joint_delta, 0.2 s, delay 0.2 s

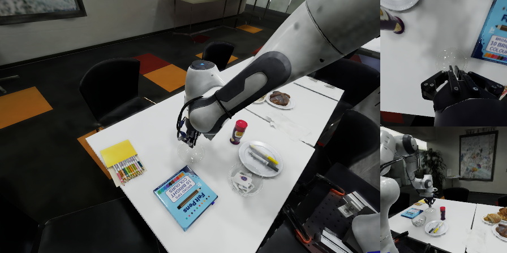R joints 28 39 -7 -109 8 148 -2, 580 226 56, -1 0 -100, -30 95 0, 14. Camera 248 528 607, 54 -46 -71, -58 -81 8

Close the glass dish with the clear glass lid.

R505471495483495488504486
